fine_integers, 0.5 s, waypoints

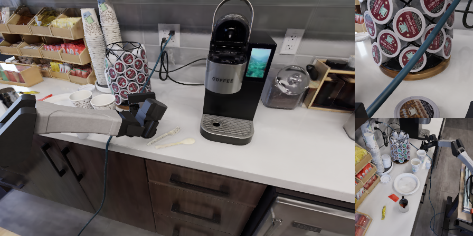R 583 -254 20, 78 59 -19, 59 -80 -6, 35. Camera 70 -580 453, 77 24 -59, 30 -95 0
58251,-25416,2027,-20437,-6136,-16490,3508

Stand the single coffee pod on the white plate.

58401,-25575,2679,-20416,-6354,-16702,2204
